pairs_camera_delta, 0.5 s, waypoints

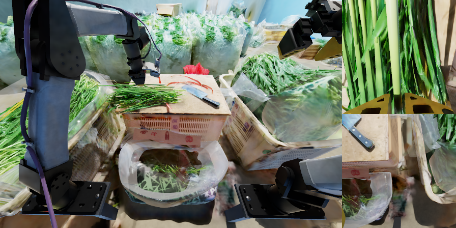R 356 -160 322, -1 31 95, 100 3 0, 93. L -143 -149 579, 5 61 79, 8 78 -62, 7. Camera 801, 1 -72 -69

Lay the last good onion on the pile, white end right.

R: position x=+0 y=+0 z=+0 | L: position x=+36 y=+17 z=+35 rotation rx=+1.0 ry=+3.2 rz=+3.0 grip=-2
